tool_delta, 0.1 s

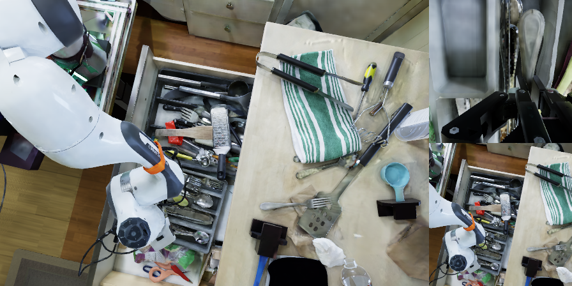R -181 896 -127, -3 100 1, 26 -1 96, 13. Camera 750, 0 99 11, 100 0 0

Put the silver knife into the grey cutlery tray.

R497497504501497500512
